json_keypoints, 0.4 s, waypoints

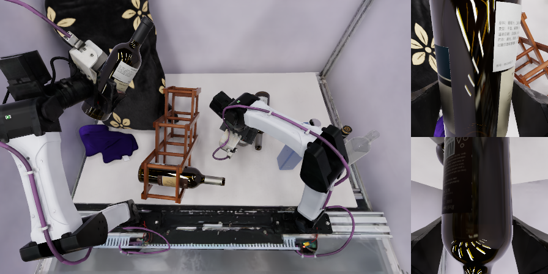R 356 -124 170, 42 -27 -87, 52 85 -1, 75. L 293 283 426, 80 -48 -36, -58 -77 -27, 75. Camera -112 13 853, 49 3 -87, 1 -100 -3
{"right": {"points": [306.0, -91.1, 273.9, 331.6, -164.0, 170.6, 381.1, -83.5, 169.3]}, "left": {"points": [197.3, 339.9, 469.9, 265.8, 246.3, 413.4, 320.9, 319.0, 439.2]}}

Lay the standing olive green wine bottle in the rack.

{"right": {"points": [302.0, -94.0, 306.3, 341.4, -148.9, 203.6, 370.2, -103.4, 204.4]}, "left": {"points": [197.4, 339.9, 469.9, 277.6, 261.8, 418.7, 309.1, 303.4, 433.4]}}
